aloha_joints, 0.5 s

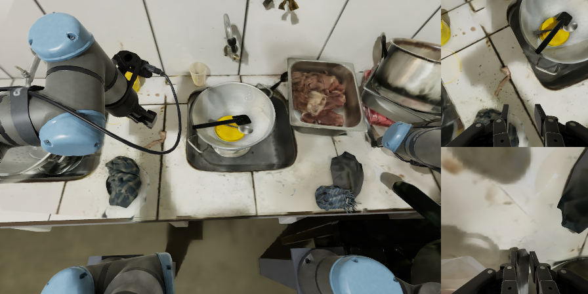R joints -120 -107 -126 -26 110 -208, 414 -591 183, 31 23 -92, -3 97 23, 21. L joints -83 -72 -122 -67 85 32, 405 194 381, 18 -9 -98, -44 -90 0, 39. Camera 68 2 901, 44 -3 -90, -3 -100 1
[-1.447, -1.249, -2.128, -1.177, 1.480, 0.566, 0.45, -2.094, -1.861, -2.204, -0.453, 1.928, -3.626, 0.24]

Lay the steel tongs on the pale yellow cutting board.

[-1.447, -1.249, -2.128, -1.177, 1.480, 0.566, 0.44, -2.142, -1.662, -2.141, -0.912, 1.833, -3.776, 0.00]
